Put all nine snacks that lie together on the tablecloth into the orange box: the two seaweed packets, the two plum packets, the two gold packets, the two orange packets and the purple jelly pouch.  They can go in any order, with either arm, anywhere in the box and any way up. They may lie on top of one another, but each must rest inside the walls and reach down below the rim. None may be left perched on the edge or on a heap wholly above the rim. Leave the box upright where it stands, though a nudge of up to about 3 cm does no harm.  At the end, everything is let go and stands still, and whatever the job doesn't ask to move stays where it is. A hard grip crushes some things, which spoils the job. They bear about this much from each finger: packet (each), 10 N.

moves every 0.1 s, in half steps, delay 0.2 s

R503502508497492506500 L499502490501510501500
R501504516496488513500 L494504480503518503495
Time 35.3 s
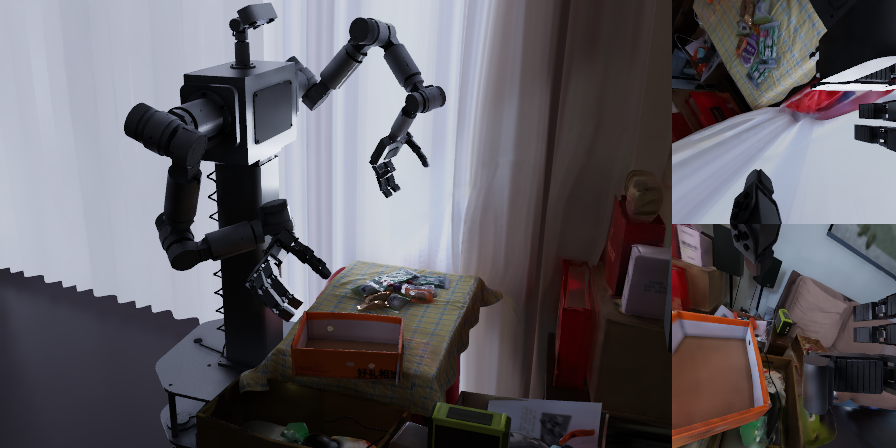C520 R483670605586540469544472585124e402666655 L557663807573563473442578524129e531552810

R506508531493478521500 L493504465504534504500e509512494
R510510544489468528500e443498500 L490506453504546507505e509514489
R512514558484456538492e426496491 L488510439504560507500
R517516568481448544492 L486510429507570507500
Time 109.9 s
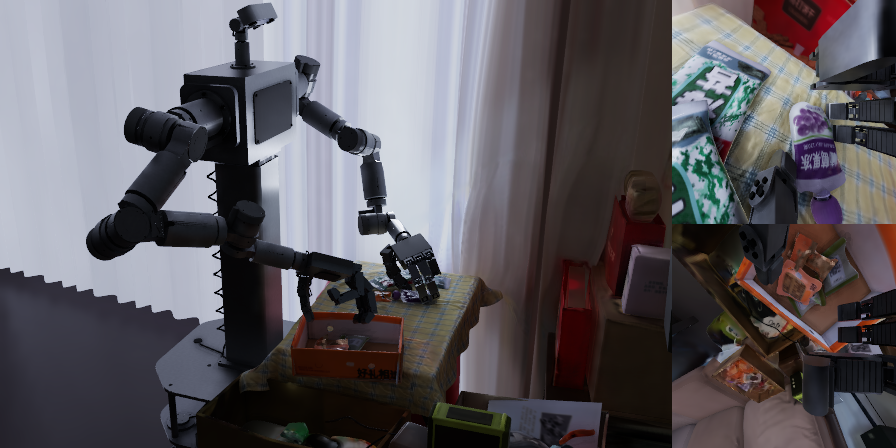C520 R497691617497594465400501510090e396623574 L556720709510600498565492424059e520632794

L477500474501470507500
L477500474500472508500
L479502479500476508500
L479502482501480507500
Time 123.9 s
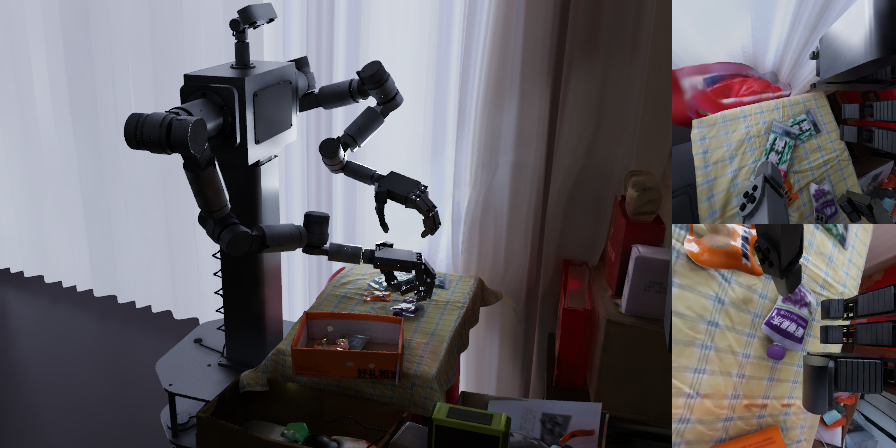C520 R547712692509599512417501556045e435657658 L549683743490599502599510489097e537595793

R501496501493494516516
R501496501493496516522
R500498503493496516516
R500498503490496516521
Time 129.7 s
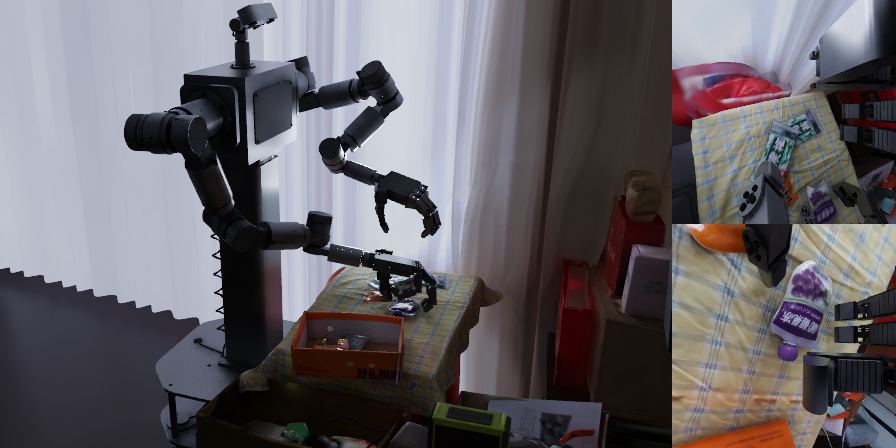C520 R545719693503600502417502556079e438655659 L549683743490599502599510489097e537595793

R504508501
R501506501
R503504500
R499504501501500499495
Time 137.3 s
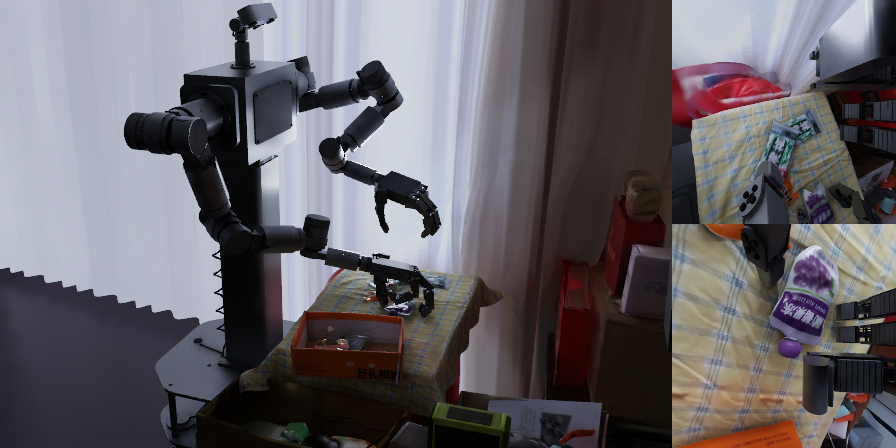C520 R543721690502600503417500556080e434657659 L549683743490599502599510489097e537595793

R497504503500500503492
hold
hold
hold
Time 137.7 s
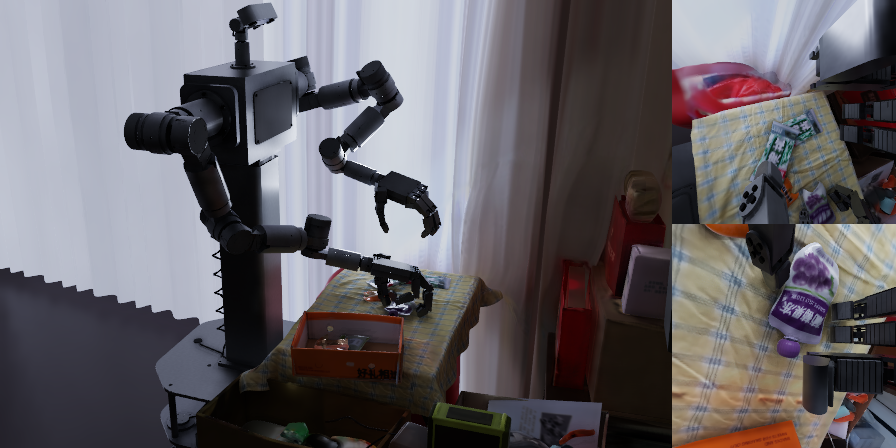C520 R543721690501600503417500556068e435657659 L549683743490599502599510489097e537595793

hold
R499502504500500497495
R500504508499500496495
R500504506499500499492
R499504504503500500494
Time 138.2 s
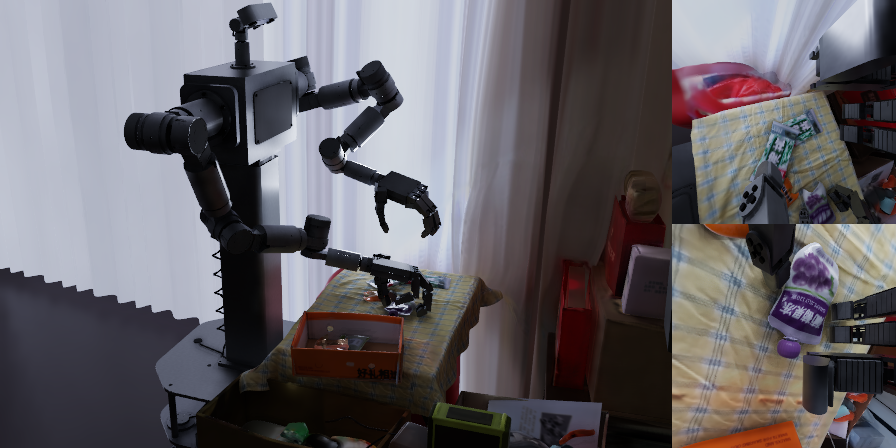C520 R543721691503600502418502556063e435657659 L549683743490599502599510489097e537595793

R497504503503500500492
R497502503501500499493
R497502503501500499495
R497502500501500501495
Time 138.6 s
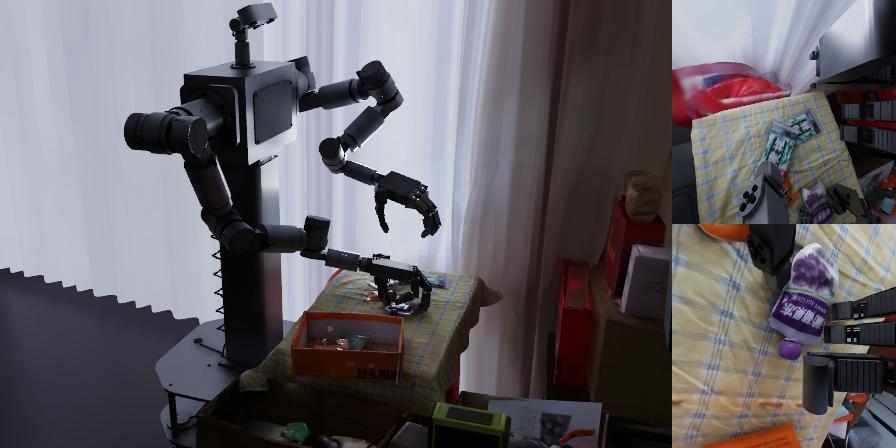C520 R543721691504600503418502557061e435656660 L549683743490599502599510489097e537595793

R500500500501500501505
R499502501
hold
hold
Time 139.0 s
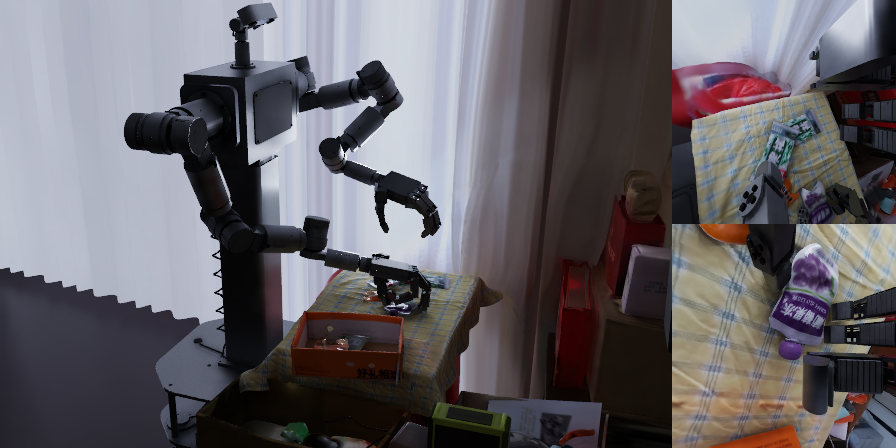C520 R543721692504600504417501556061e435657660 L549683743490599502599510489097e537595793

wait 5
R499498501
R500494500
R500494500
R500494500
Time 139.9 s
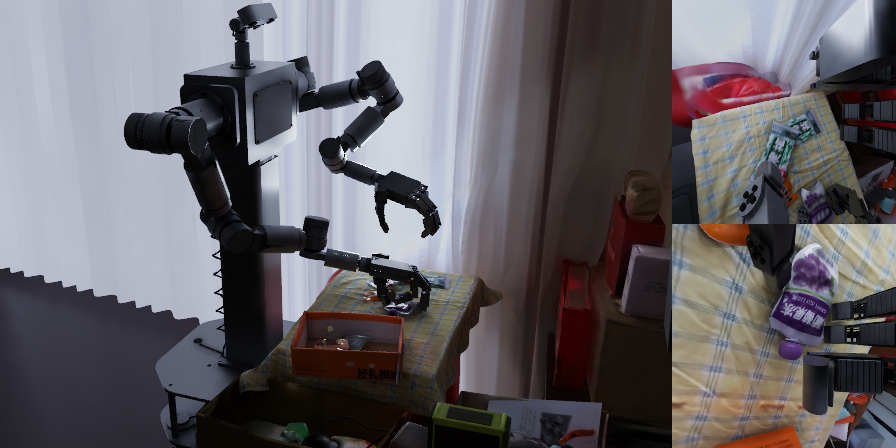C520 R542721692504600504417500556061e435657660 L549683743490599502599510489097e537595793

R500496500
hold
hold
hold
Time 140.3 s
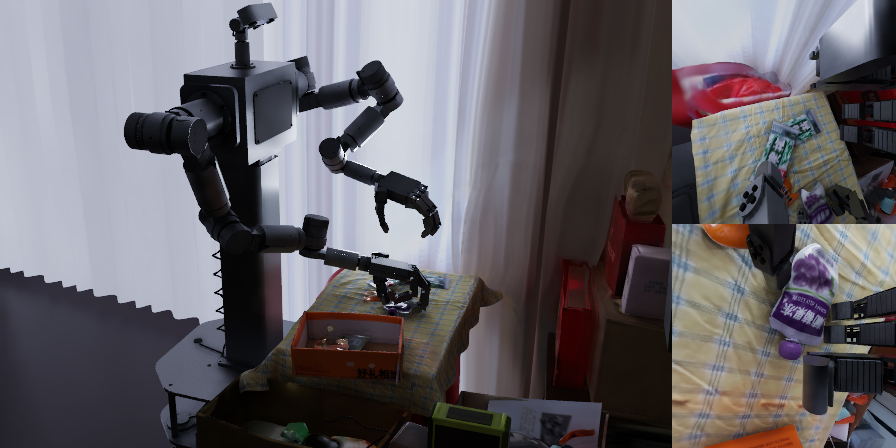C520 R542720692503600504417500556061e434657660 L549683743490599502599510489097e537595793

R500494500
R500492500
R501486501
R500480500
R499476501
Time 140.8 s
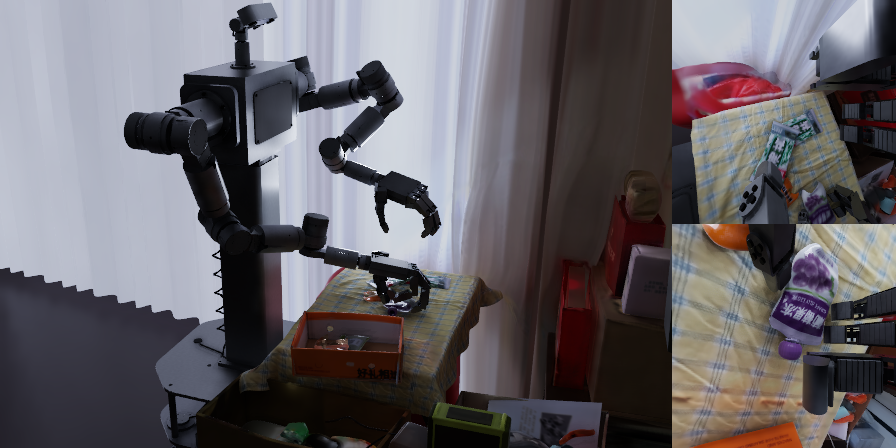C520 R542719692503600504417500556061e433658659 L549683743490599502599510489097e537595793

R499474501
R501472501
R501474501
R499480501
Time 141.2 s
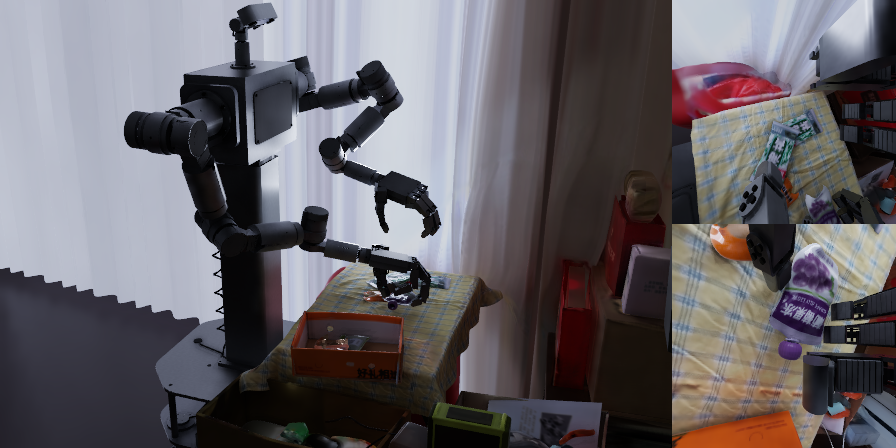C520 R542713692503600504417501556061e431659659 L549683743490599502599510489097e537595793

R499484501
R500492500
hold
hold
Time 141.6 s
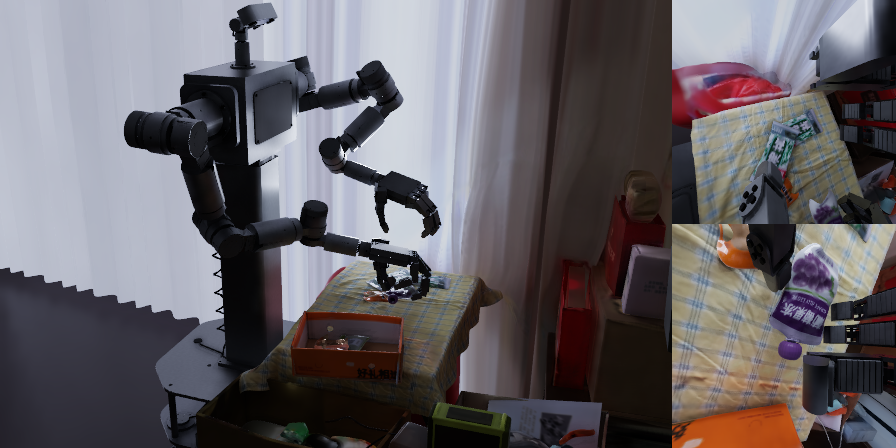C520 R542710692503600504417500556061e430659659 L549683743490599502599510489097e537595793

hold
R494490489
R490478476500500497500
R482460456
R473448442499500496500
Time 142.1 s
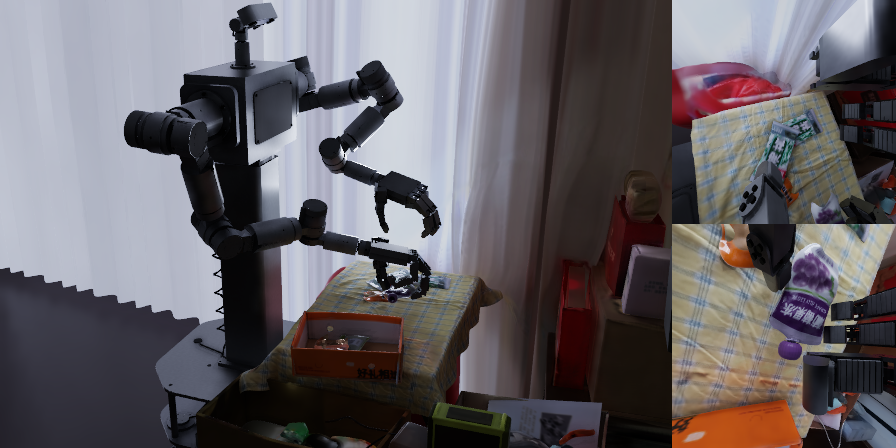C520 R541707689504600504417501556061e427661656 L549683743490599502599510489097e537595793

R466446429
R461448418500502497500
R459462408499502496500e449512429
R458478404499500496500
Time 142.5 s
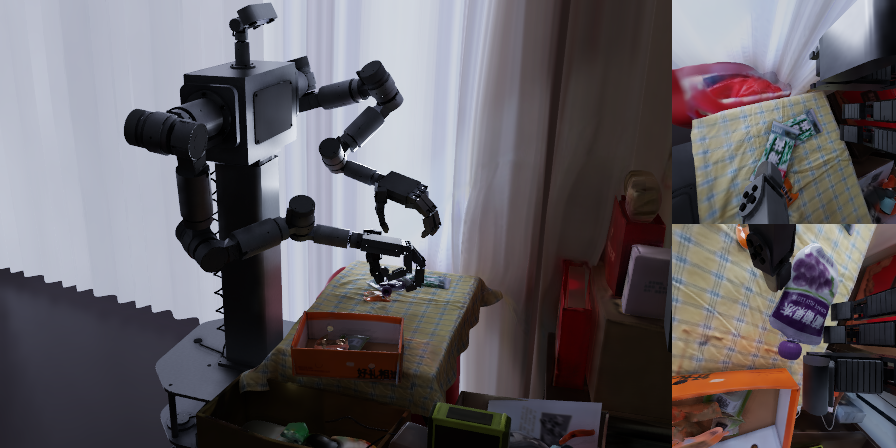C520 R535695675507600503418504557061e418664644 L549683743490599502599510489097e537595793

R457494402499500496500
R455502401499502496500
R455506398499502496500
R457506399497500494500
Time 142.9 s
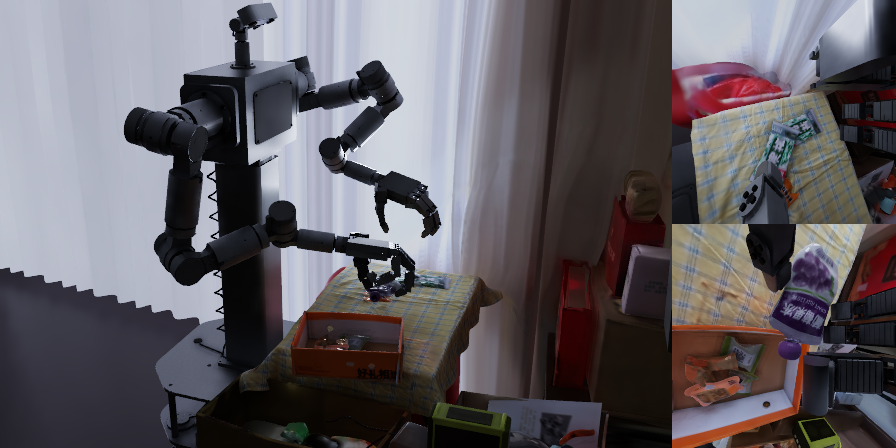C520 R526693654511599502418507557061e407665629 L549683743490599502599510489097e537595793

R459508405497500494500e442476428
R461510409496500496500e447474438
R471516431493500490500
R480524457493500484500
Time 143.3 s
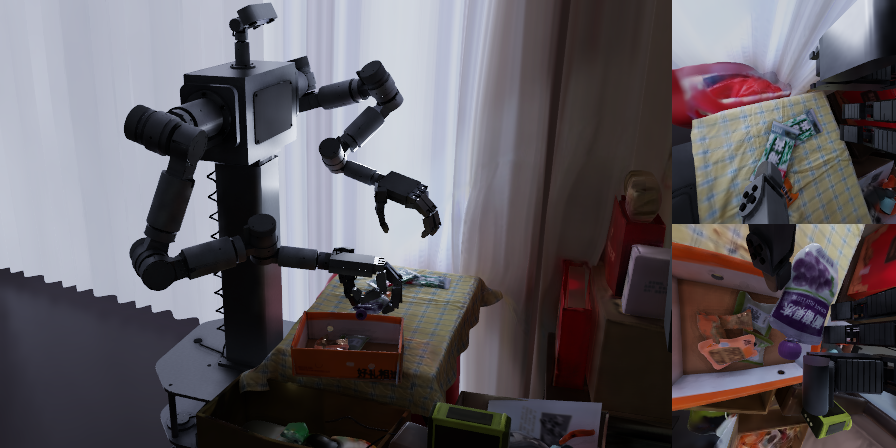C520 R517694634514599502419511558061e394662619 L549683743490599502599510489097e537595793

R489538483493500484500
R496530493493500490500
R499538499490500490500
R499542499494500491500
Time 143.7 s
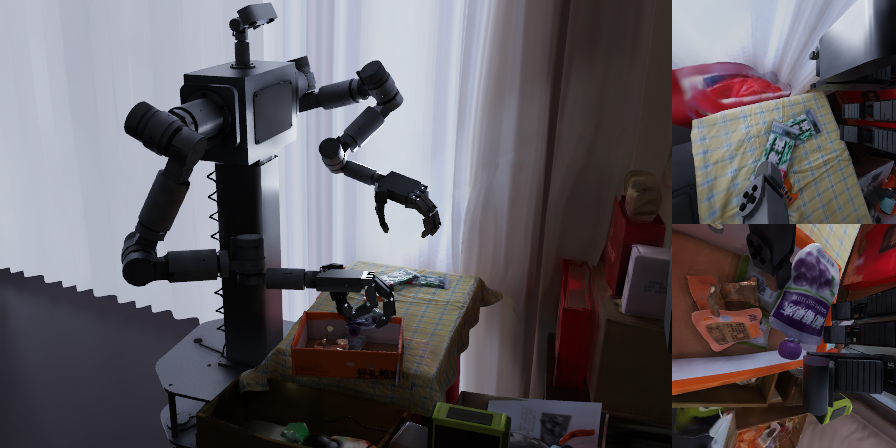C520 R515701629524597500421520557061e387662624 L549683743490599502599510489097e537595793

R500540497494500497500
R503520497
R501504499
hold
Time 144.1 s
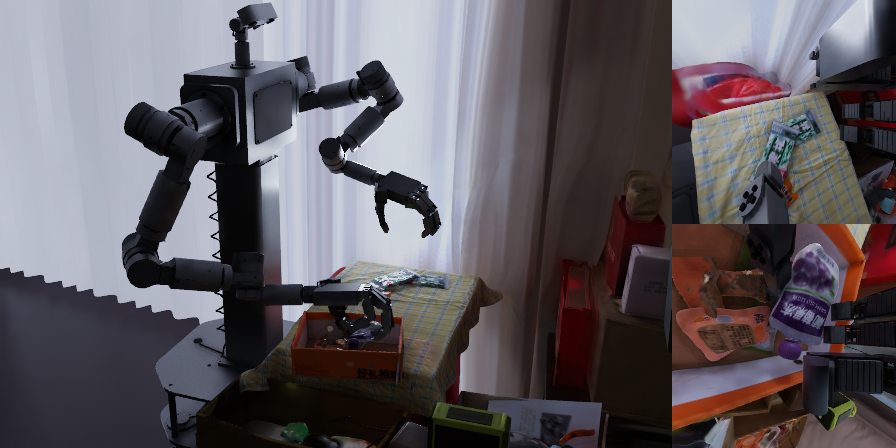C520 R514709629527596497422524557061e388663623 L549683743490599502599510489097e537595793

hold
hold
R500500500500500500514
R500500500500500500507
R500500500500500500506
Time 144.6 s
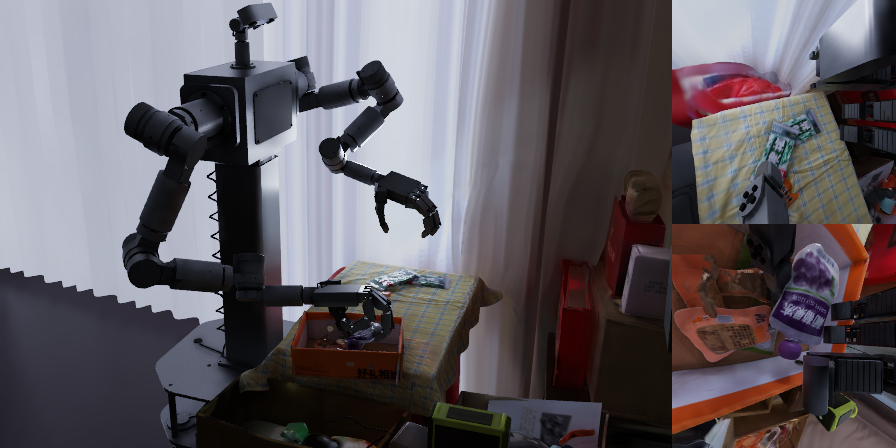C520 R515708628527596497422524558061e389663623 L549683743490599502599510489097e537595793

hold
hold
hold
hold
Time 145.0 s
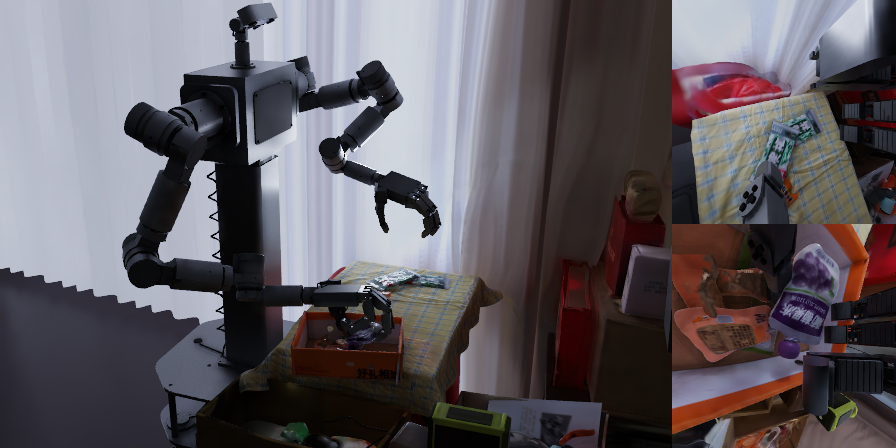C520 R515708628527596497422524558061e389663623 L549683743490599502599510489097e537595793

R500498500500500500526
R500496500500500500526
R500480500500500500510
R500464500
R501446507
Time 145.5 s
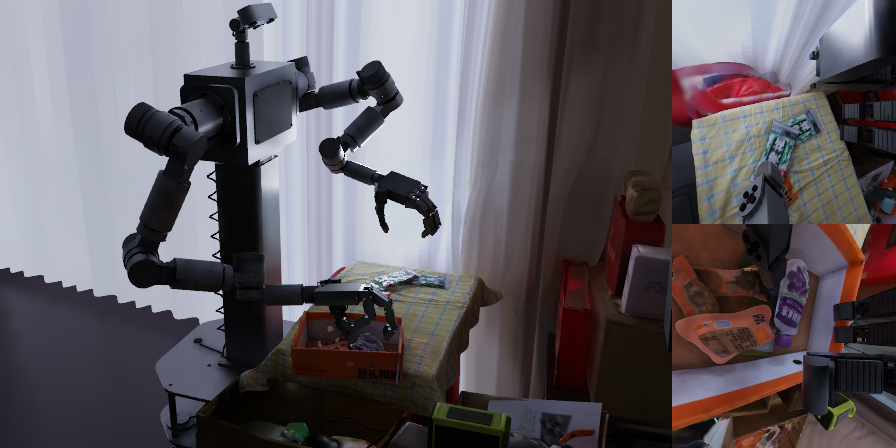C520 R515706628528596496422525557078e388663624 L549683743490599502599510489097e537595793

R501432513
R501448524503498500500
R503468531503494500500
R504484547496484504500
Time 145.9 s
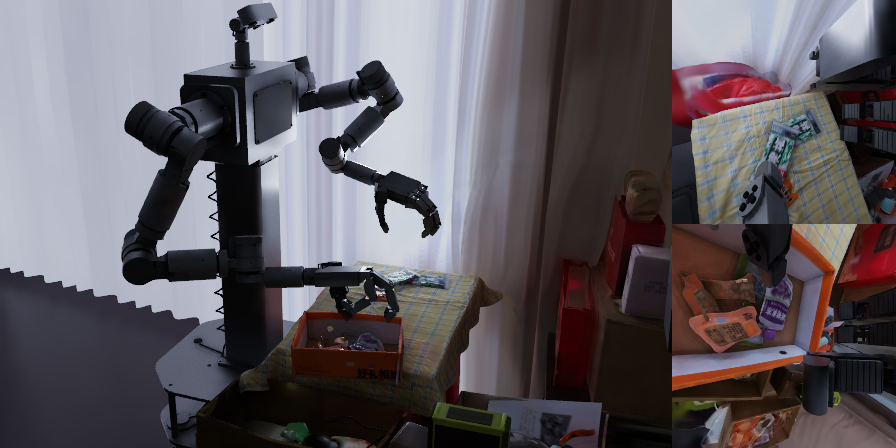C520 R515694631528596496421525556078e385663628 L549683743490599502599510489097e537595793

R508490559493476507500
R514494591493470510506
R514498610490466510506
R515500626487460513506
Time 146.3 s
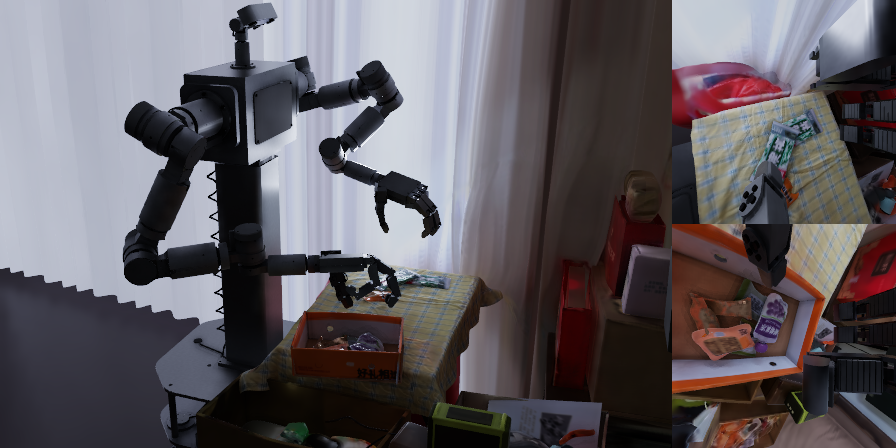C520 R517692644524597494413524542080e391662624 L549683743490599502599510489097e537595793

R516500630484458513505
R518504632484458513506
R519506633484456513500
R521512629486462511500
